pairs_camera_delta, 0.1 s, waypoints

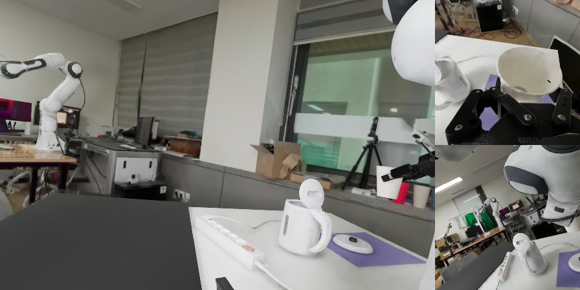R 613 123 871, -48 45 75, 87 11 48, 77. Camera 357, 13 -99 -4

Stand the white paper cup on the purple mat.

position x=+20 y=+48 z=+12 rotation rx=+2.5 ry=-0.4 rz=+0.1
